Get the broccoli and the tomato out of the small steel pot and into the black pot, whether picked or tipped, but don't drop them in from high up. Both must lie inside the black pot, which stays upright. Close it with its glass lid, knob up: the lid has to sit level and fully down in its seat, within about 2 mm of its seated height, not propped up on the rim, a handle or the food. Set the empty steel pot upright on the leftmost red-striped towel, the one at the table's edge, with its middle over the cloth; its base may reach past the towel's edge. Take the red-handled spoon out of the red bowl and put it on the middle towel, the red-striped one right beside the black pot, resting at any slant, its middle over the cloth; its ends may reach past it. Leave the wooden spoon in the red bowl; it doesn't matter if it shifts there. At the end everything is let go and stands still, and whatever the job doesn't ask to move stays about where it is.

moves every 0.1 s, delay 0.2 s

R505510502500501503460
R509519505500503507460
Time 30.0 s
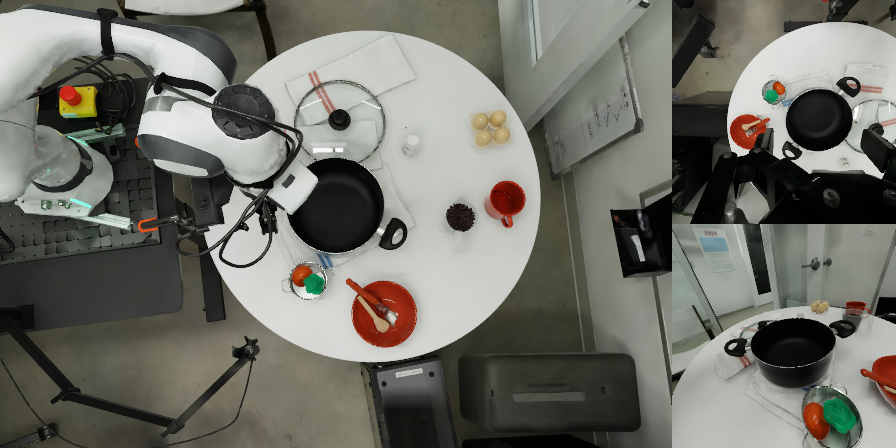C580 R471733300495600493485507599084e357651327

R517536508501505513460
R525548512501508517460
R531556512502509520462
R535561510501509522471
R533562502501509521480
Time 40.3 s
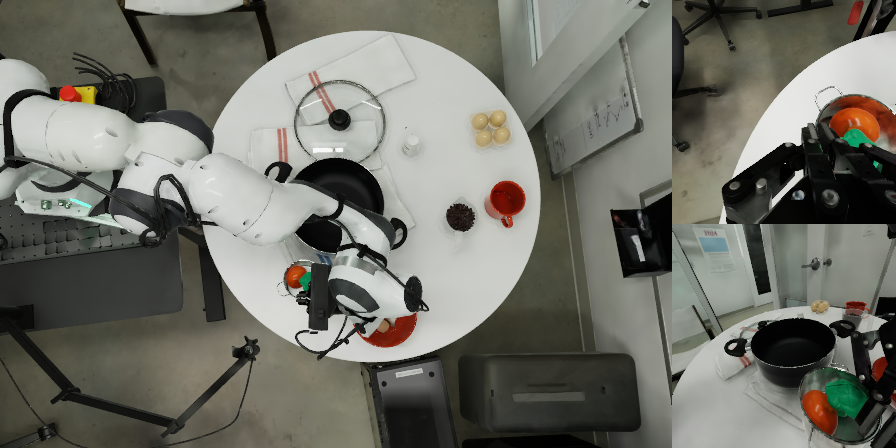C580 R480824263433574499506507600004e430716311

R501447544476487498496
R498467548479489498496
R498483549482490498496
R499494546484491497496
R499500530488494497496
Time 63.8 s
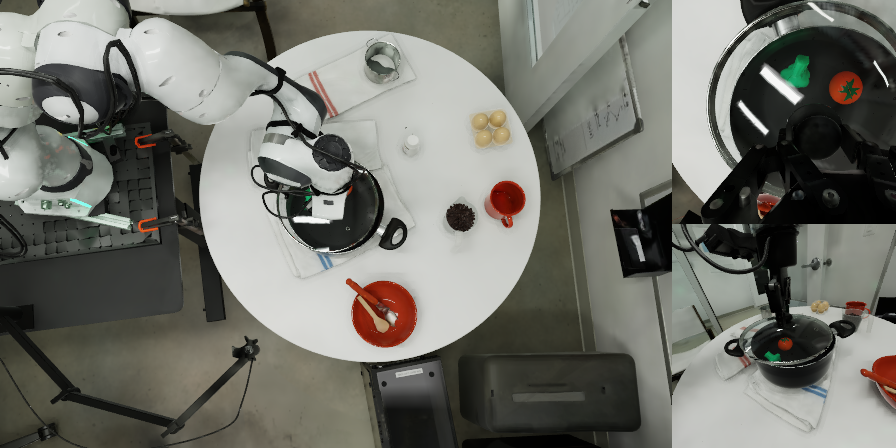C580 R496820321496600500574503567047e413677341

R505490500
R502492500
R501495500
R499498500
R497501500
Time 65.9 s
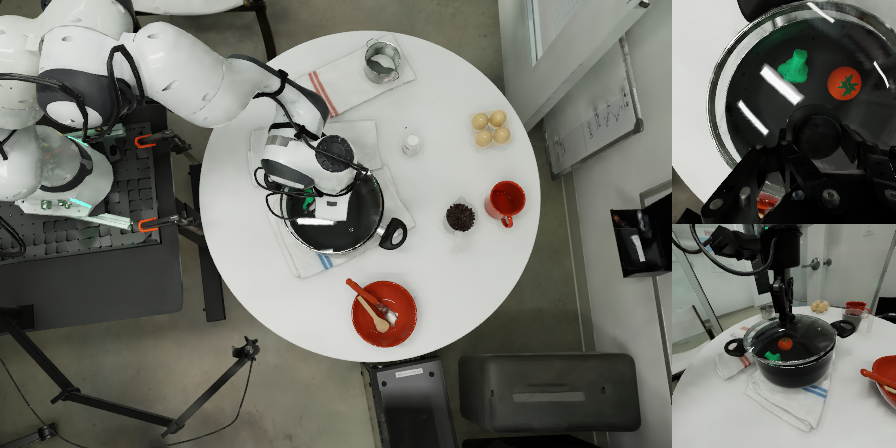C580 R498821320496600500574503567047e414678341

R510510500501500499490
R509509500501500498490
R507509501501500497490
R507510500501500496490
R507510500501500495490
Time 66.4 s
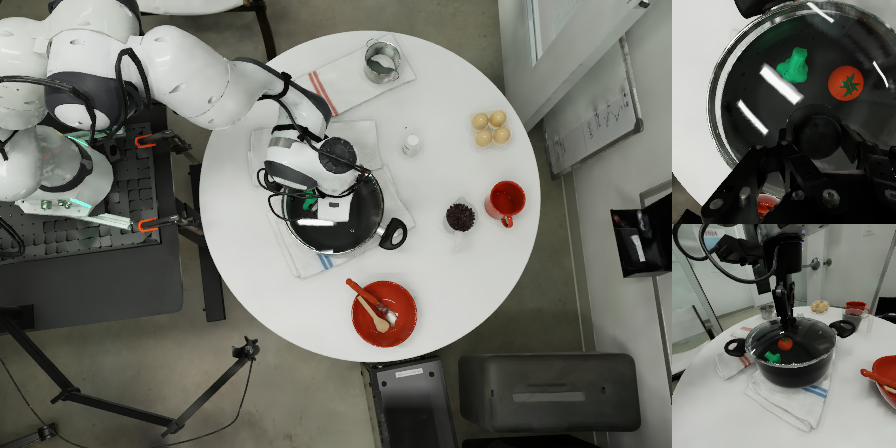C580 R498823320496600500574503567047e415680340

R505511500501500496490
R504510500501500496490
R504509500501500497490
R503509500501500497490
R503509500
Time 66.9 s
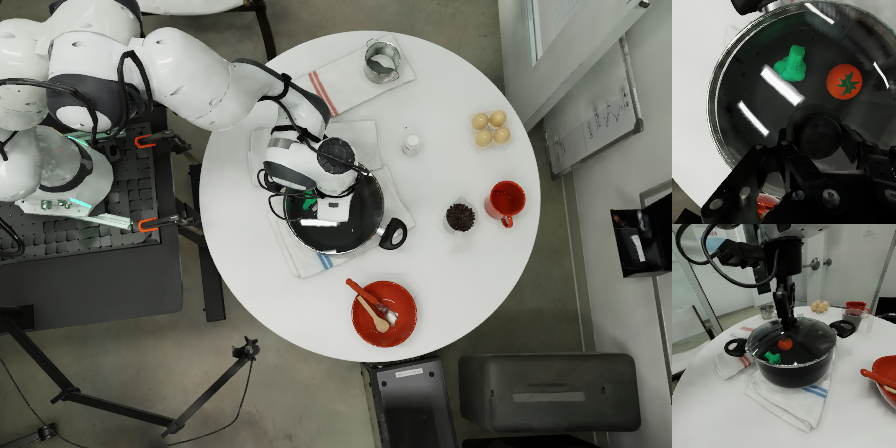C580 R499824320498600500574502567047e416680340

R503509500
R503509500
R502508500
R501507500
R501503499
R501502500
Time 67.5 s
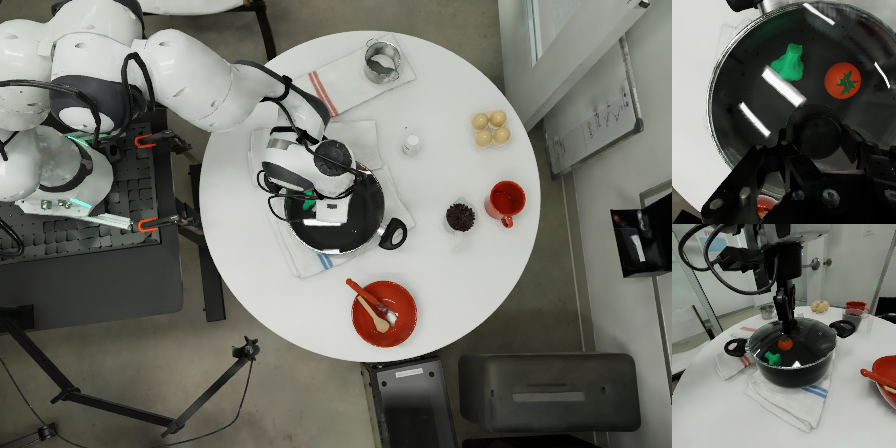C580 R500825320500600500575500567047e416681340

R501502500
R501502500
R501502500
R501502499
R501502499
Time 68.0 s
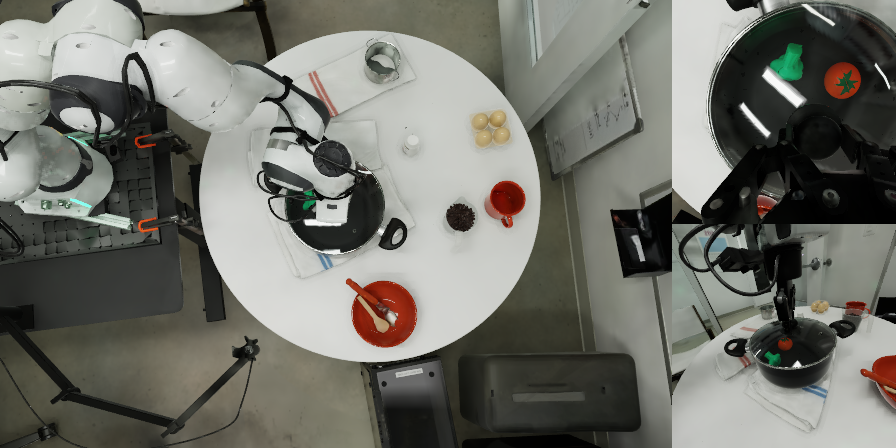C580 R500825320500600501574500567047e416681340

R501502499
R501502499
R501502499
R501502499499500500520
R501501499499500500520
R501501499499500500520
R499499500500500501514
R500482501500500501505
R501465501
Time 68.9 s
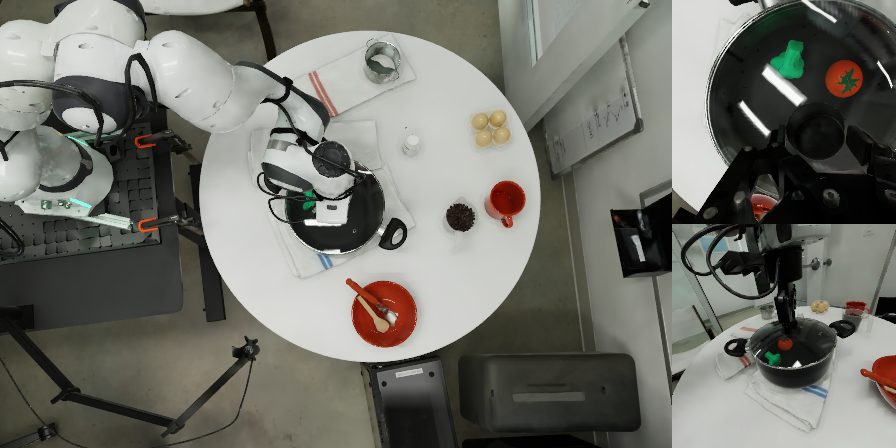C580 R500827320501600500574500567064e417682340

R504458486502499502474
R504455472503498504474
R506467453504496507475
R509480439505495509483
R512493430505495510492
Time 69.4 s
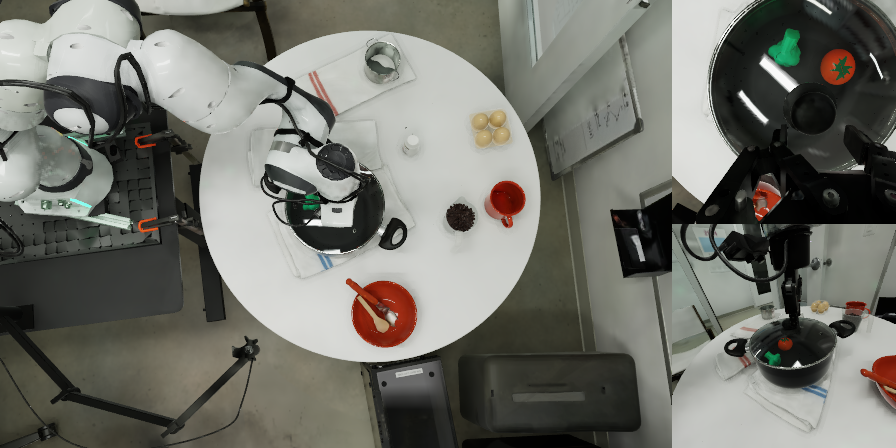C580 R504820316502600501573498568052e416681338

R516504428505494510500
R521512430506494510500
R524516433506493510500
R525515436506493510500
R526514438506494509500
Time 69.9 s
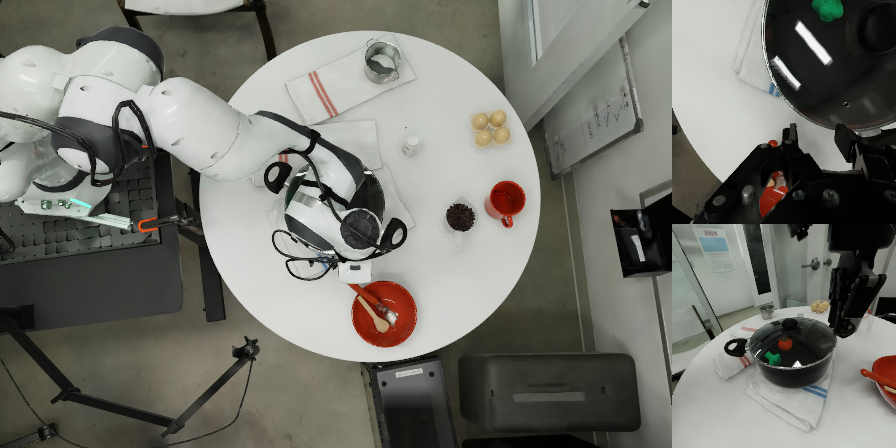C580 R508818289494600507569499573040e421687325

R522510449505495508500
R519506459503496507500
R513501476502497506500
R508496489500498505500
R504493497499499504500
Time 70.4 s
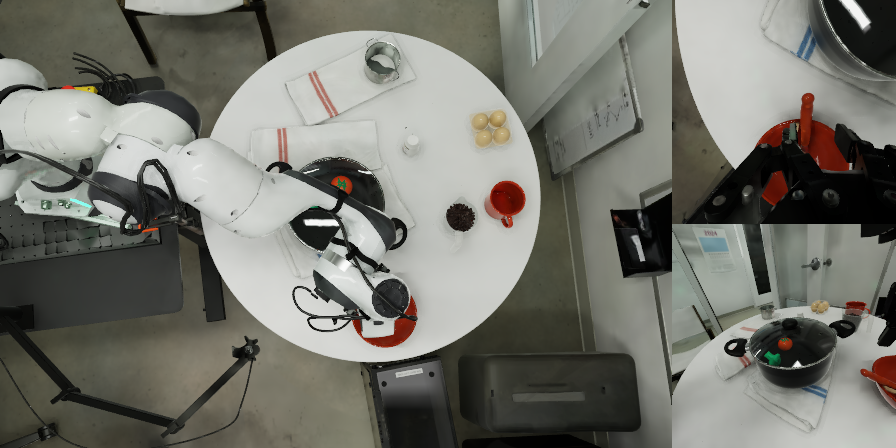C580 R515825268488598513564497577040e427706311

R500490501499499504500
R497489501499499505500
R495488500499500505500
R495490499499500504500
R495494498499501503500
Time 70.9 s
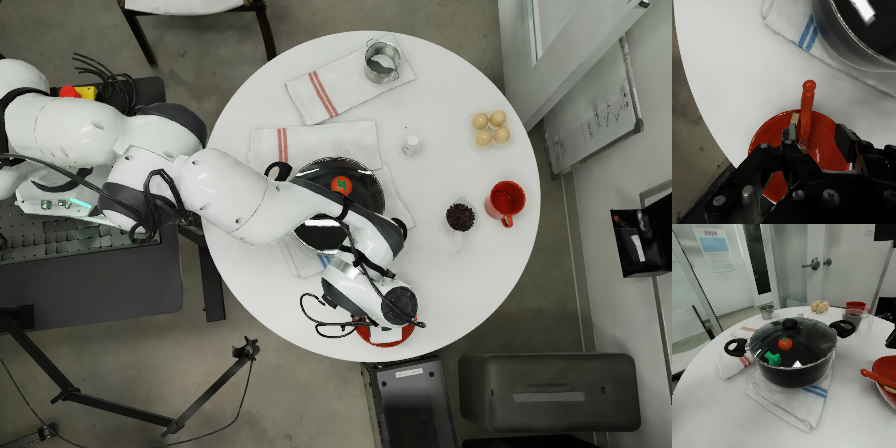C580 R518826267487598514562497578040e429711309

R495497498
R496499499
R497499500
hold
hold
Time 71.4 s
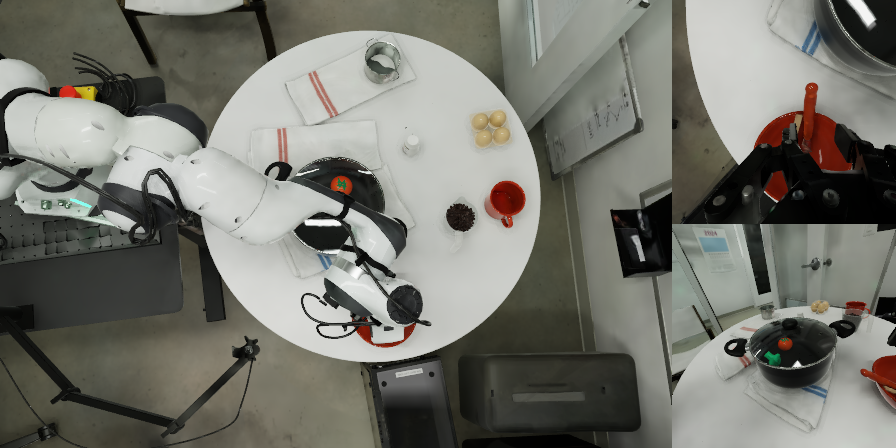C580 R517824266484598513563500578040e429711309

hold
hold
hold
hold
hold
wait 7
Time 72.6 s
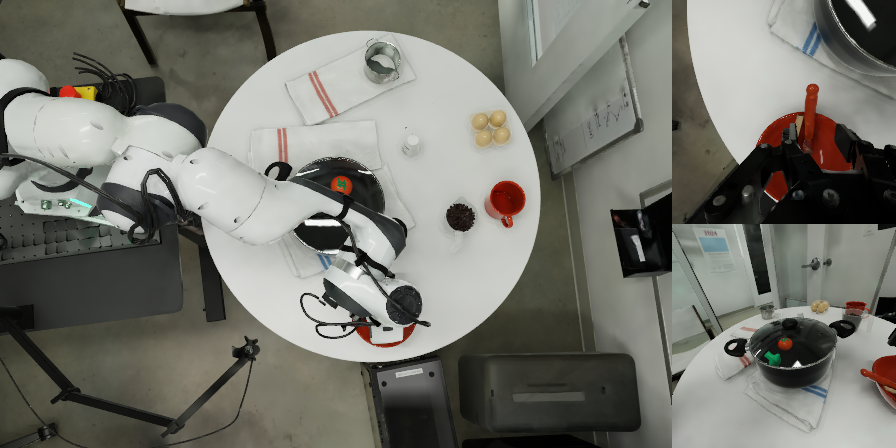C580 R516824266484598513563500578040e428711309

hold
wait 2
R499511502
R497521504
R495532507
R495540508500499499500
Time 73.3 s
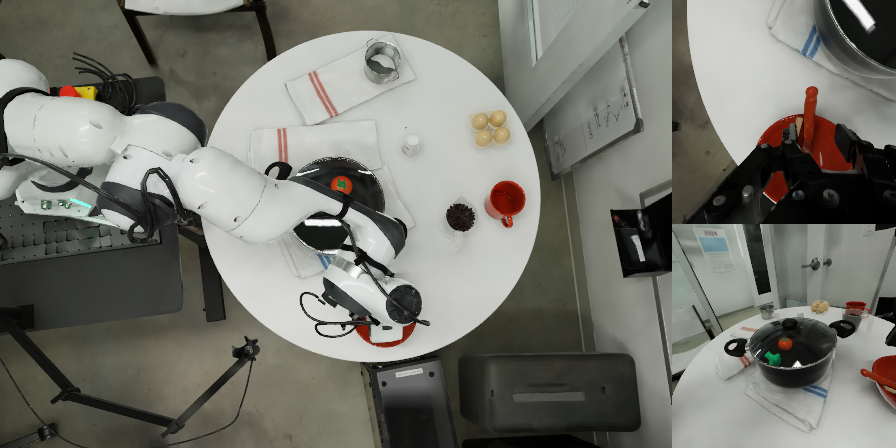C580 R515824267483598513563500578040e428711309

R497541506
R498538504
R501532501
R502527499
R504522498
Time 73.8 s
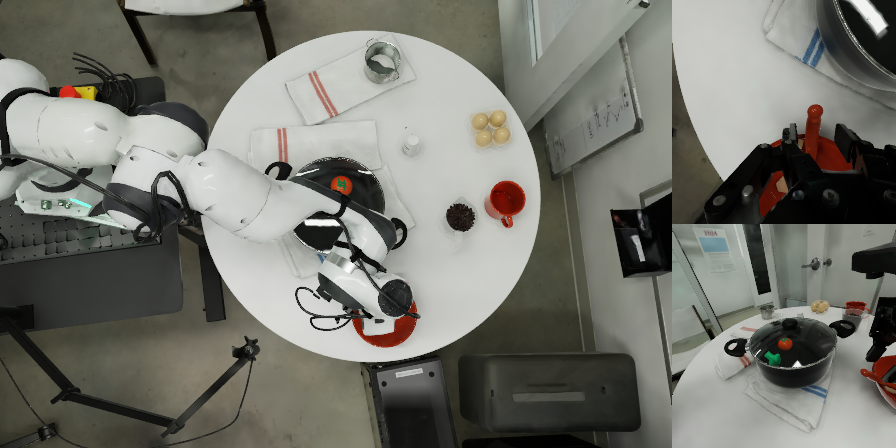C580 R512835271482597514563501578040e429713310

R505519498
R505516498
R506514498
R506512498
R506510497
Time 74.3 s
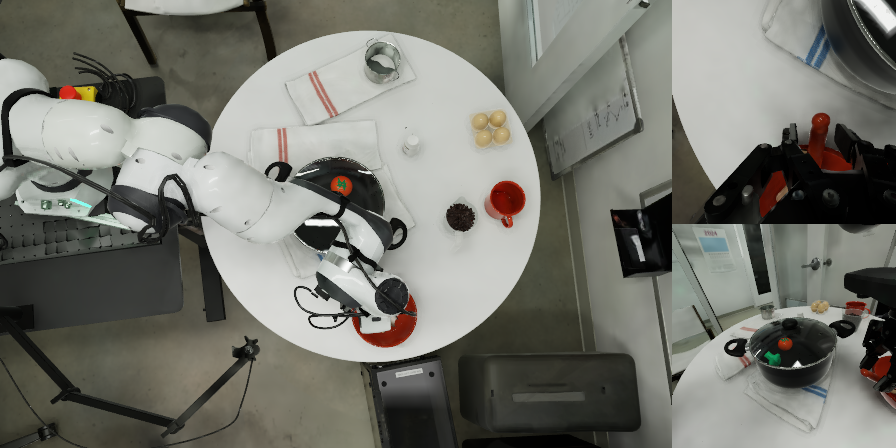C580 R511841271482597513562501578040e430716310

R506509497
R506508497
R506508497
R506508498
R505506498
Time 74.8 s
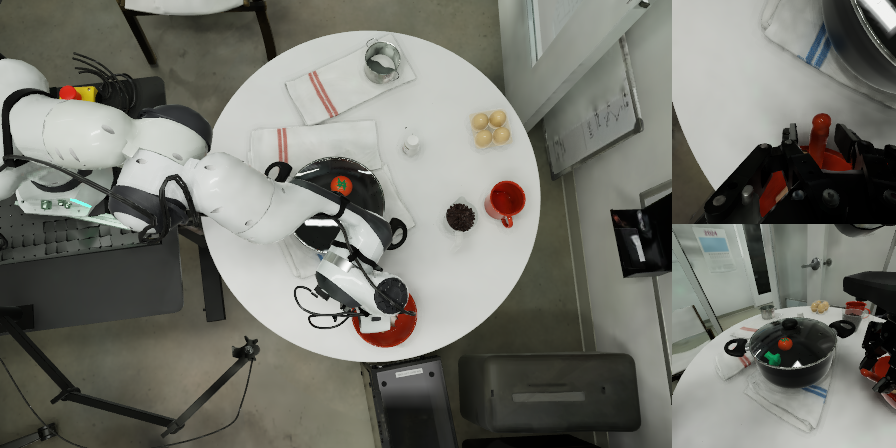C580 R511842271482598513562501578040e430716310

R505503498
R504501497
R503499497
R501499498
hold
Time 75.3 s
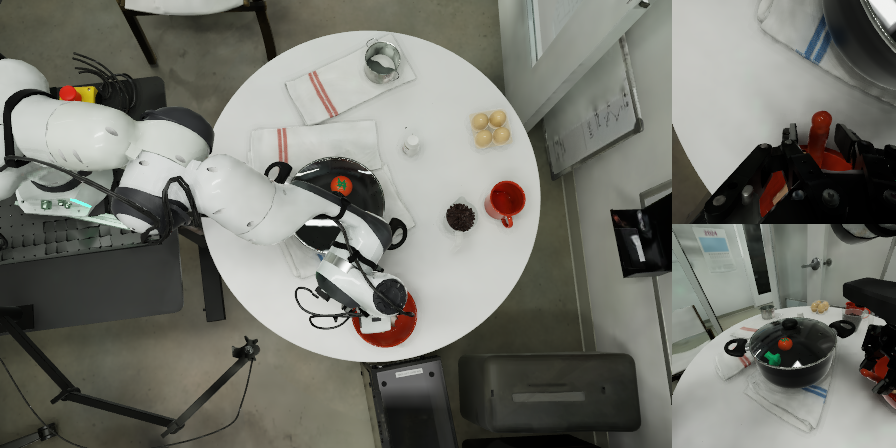C580 R512844271484598513562500578040e430718310

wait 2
R498499501
R498499501
R498499501
R498499501
R498499501
R498499501
R498499501500500501460
R499499501500500501460
R499498500500500501463
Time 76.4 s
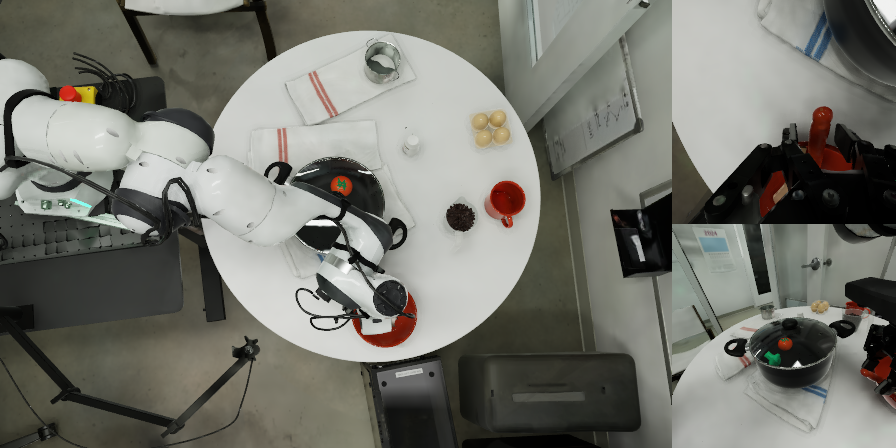C580 R513844270484598513562499578039e430719309

R500498500499500500472
R500498500499500500480
R500498500499500500484
R499497501500500500484
R498495502500500500484
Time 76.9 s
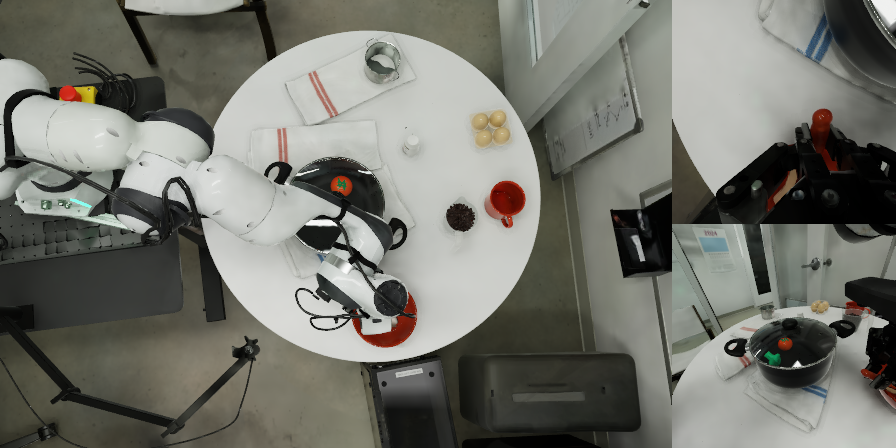C580 R512843271483598513562500578016e430718310

R494487504
R491478506
R488459508
R485442510
R484429516500499499490
R482423522499499498490
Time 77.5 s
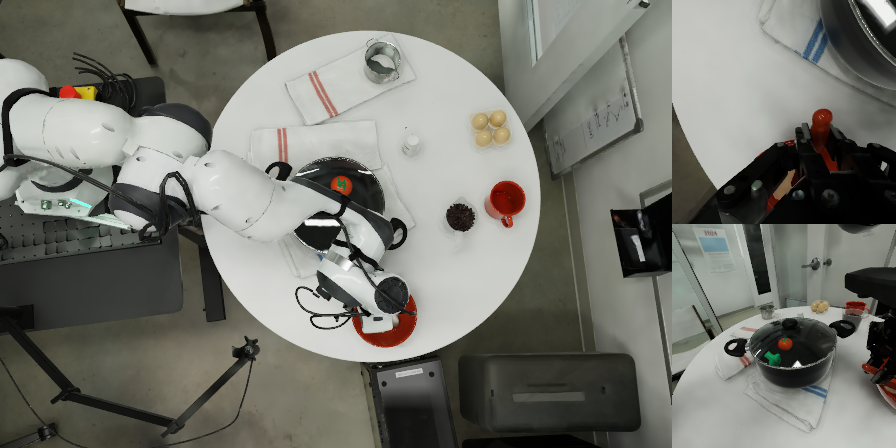C580 R513839271484598513562500579016e429714311

R481424532497497496490
R479427540496496494490
R478434549494495493490
R477441554493495491490
R474455561492495490490
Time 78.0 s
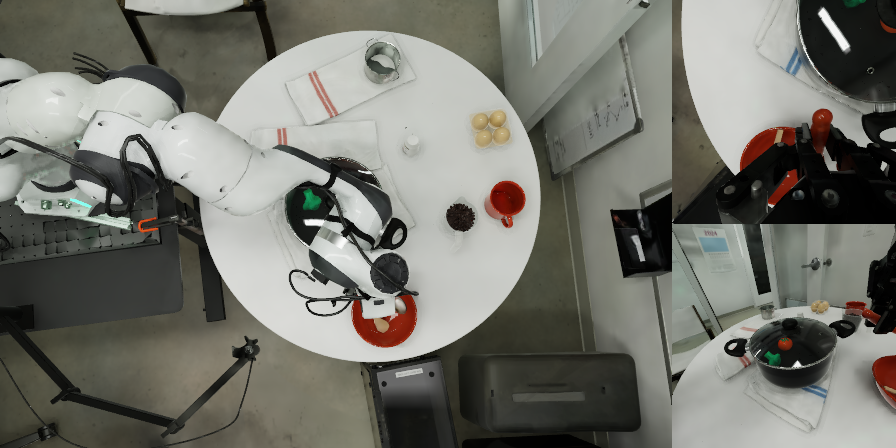C580 R513812279489599511560498580016e423693318

R471466566492495490490
R468481570492495490490
R467491572493496490490
R467497572493496490490
R468500572494496490490
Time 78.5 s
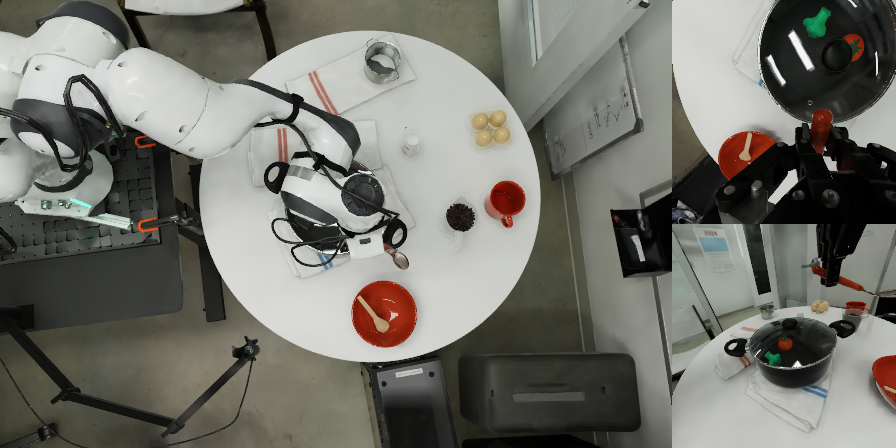C580 R509798303499600503554498584016e410674330

R470499571494496490490
R471498571494496490490
R473497571494496489490
R474497571495495489490
R474502571495495489490
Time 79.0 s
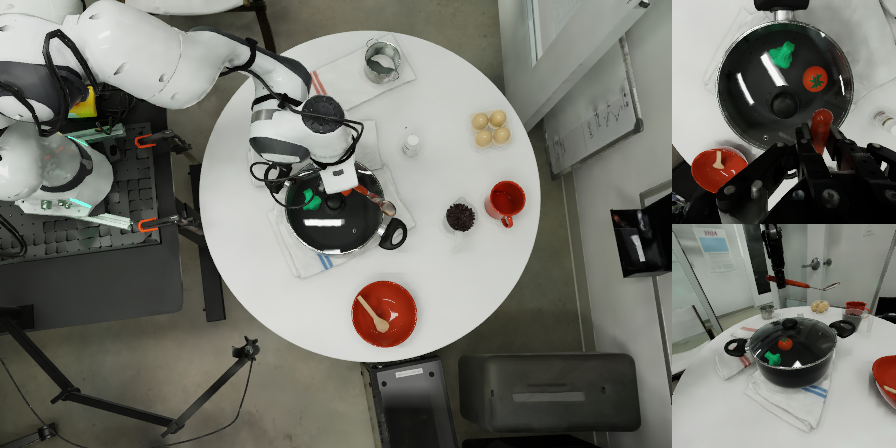C580 R501799331508600496549500587016e401667340

R475506570496495489490
R478519562496496490490
R481532555497496491490
R487547540498497492490
R493560528498497493490
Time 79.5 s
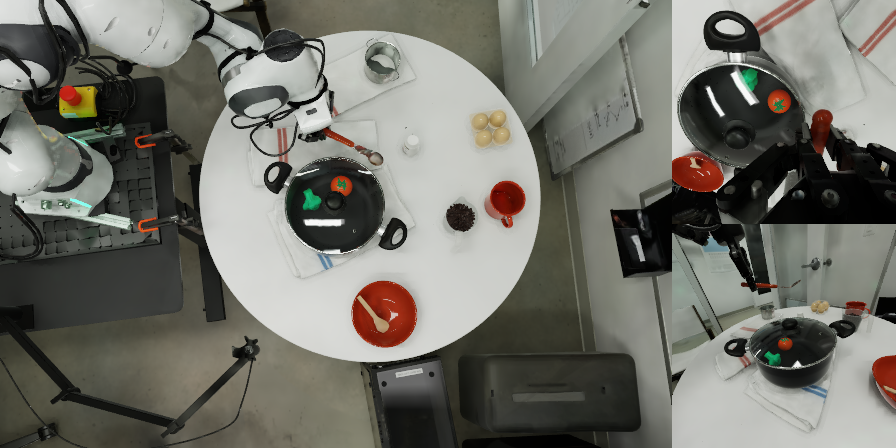C580 R493803357518598490545501589016e396665350

R498569516498497494490
R501574511498497495490
R503574510499497495490
R506574512499498495490
R506569515500498495490
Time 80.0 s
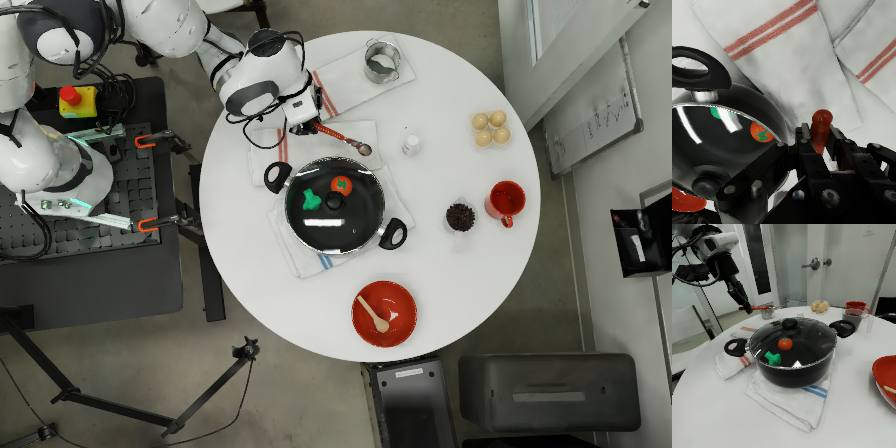C580 R489823365523597488543502590016e403676362

R505564517501498496490
R505553517502498496490
R505544516502499497490
R504534514503499497490
R503527514503499498490
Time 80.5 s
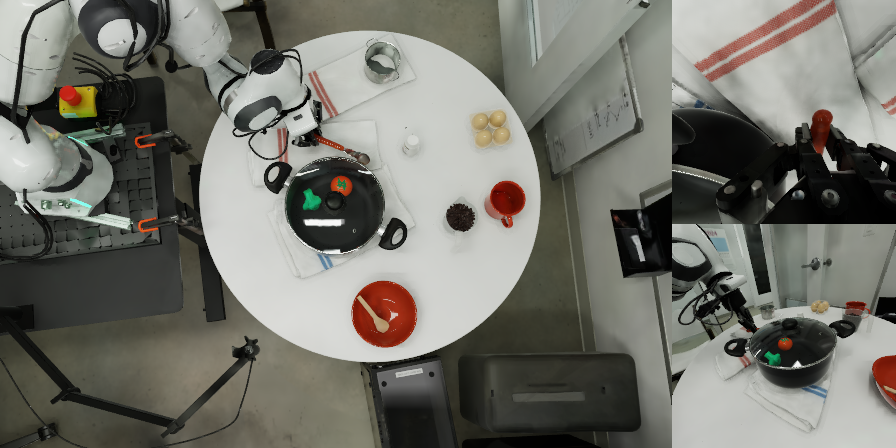C580 R489846366526595485541503591016e412693372

R502521513504500498490
R501518513504500498490
R500515513504500498490
R499513512504500499490
R499510512504500499490
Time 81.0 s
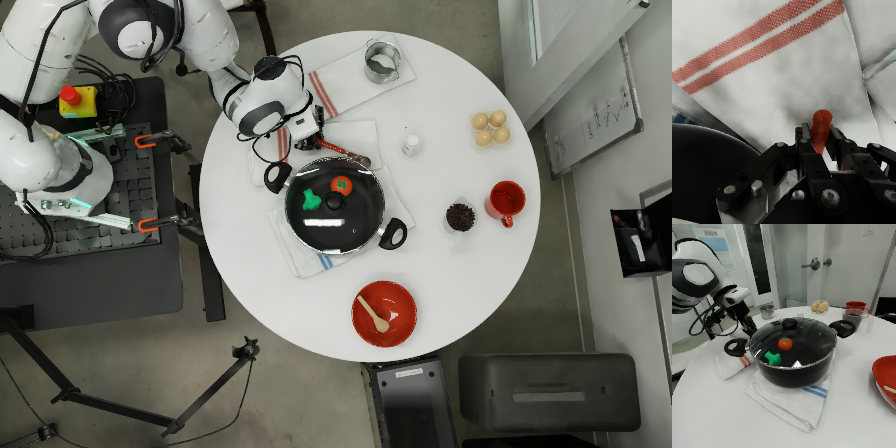C580 R490854366527595484541504591016e415701375

R499507512504500499490
R499506512504500499490
R498505511504500499490
R497505511504500499490
R497505509504500499490
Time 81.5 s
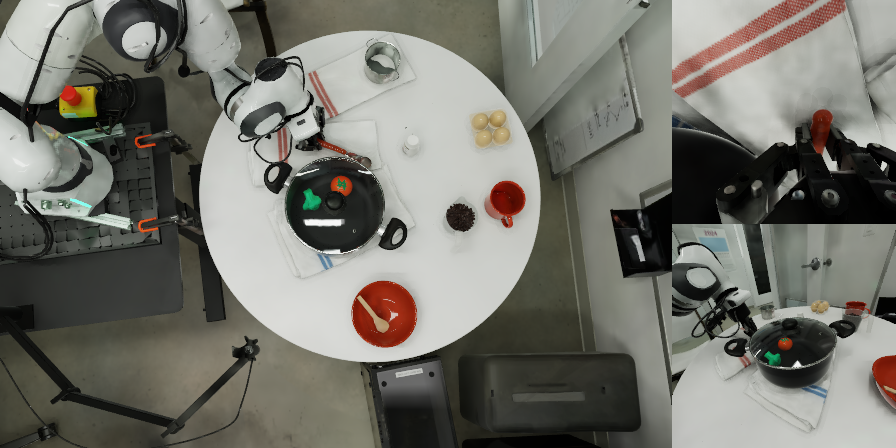C580 R491855367527595484541504591016e416703376

R498503505
R498503502
R497503501
R497503501
R497503501
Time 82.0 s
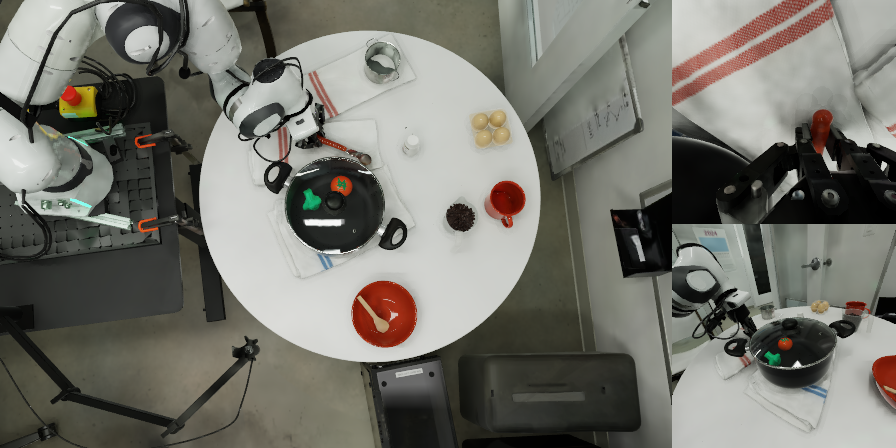C580 R491856369528595488541500591016e416703375

R497503501
R497503501
R497502501
R497502501
R497502501
R497502501
R497502501499499501518
R497502501499499501518
R497501501499499501518
R497501498499500501511
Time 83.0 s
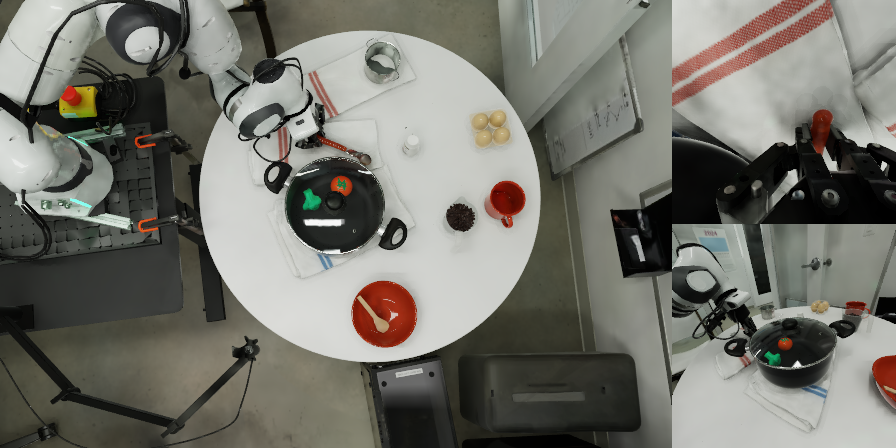C580 R491856370528595488541499591020e417703375

R498488496
R498476495
R498459497499500501540
R498441499499500501540
R498425502498500501540
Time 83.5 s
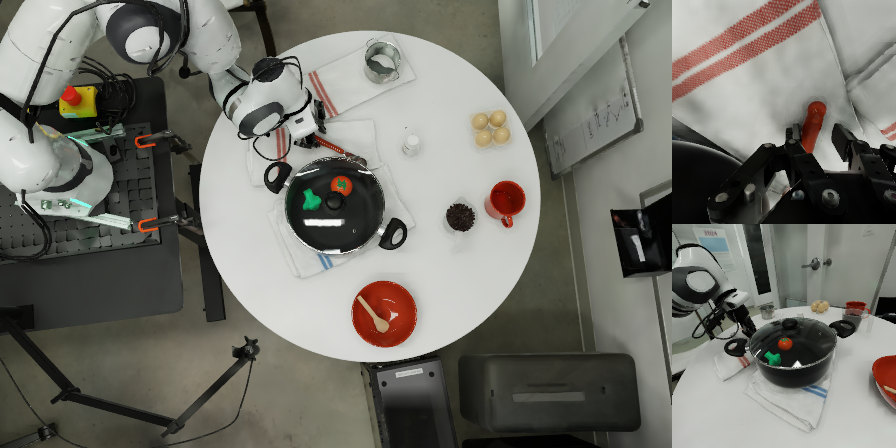C580 R490856371528595489541499591035e416702375

R496416503498500501539
R493413504498500501531
R489415503498500502523
R488427501498500502514
R488439498499500502506
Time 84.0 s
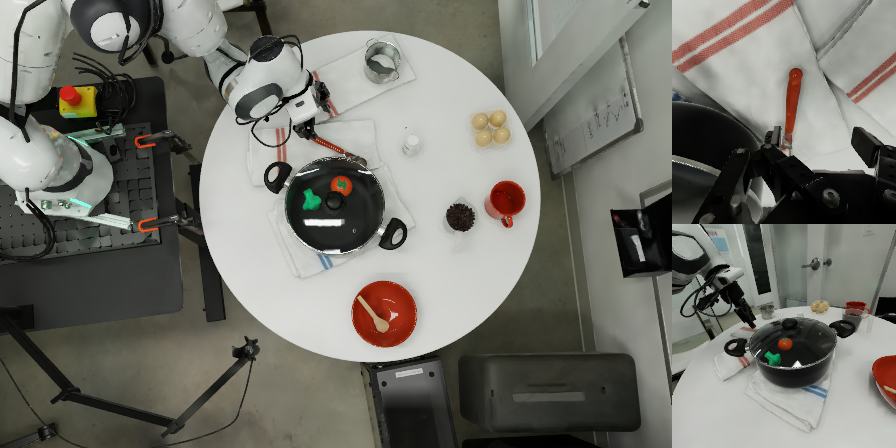C580 R492836374529595489541498591074e409689373

R489457495
R491472492
R493481491
R495485491
R497486492
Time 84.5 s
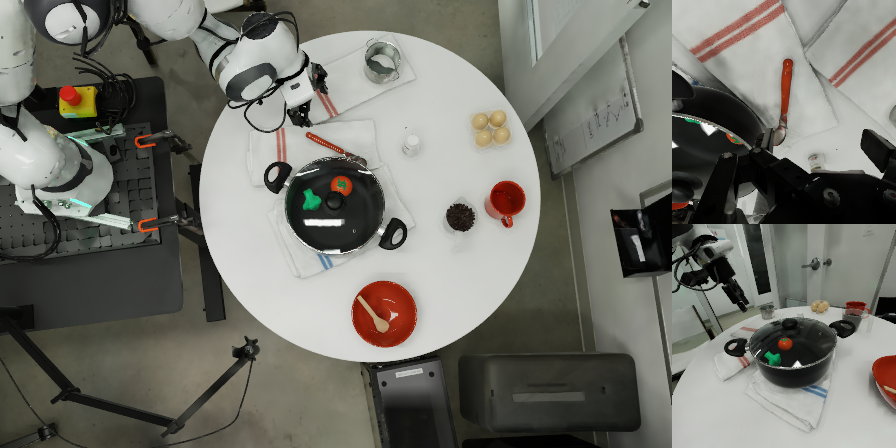C580 R490822377529595489541498591084e400677369

R498485493
R498485494
R497488497
R497493499
R498498500
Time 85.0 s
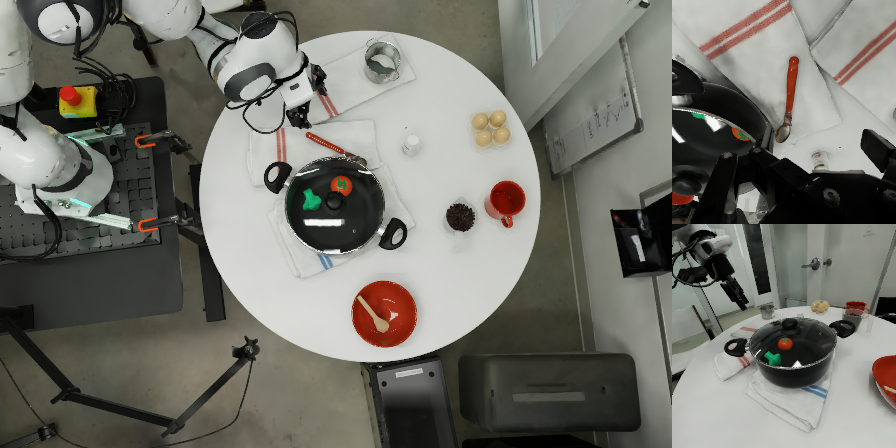C580 R490820375528595488541500591084e399675369

hold
R501503500
R502503500
R503502500
R503502500
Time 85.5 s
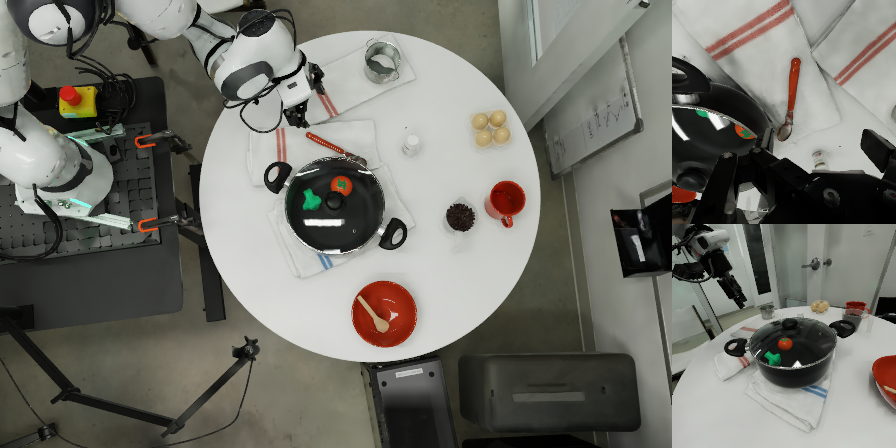C580 R488818374527595488541500591084e398674367

R503502500
R503502500
R503502500
R503502500
R503502500
R503501501
R503501501
R503500501
R502500501
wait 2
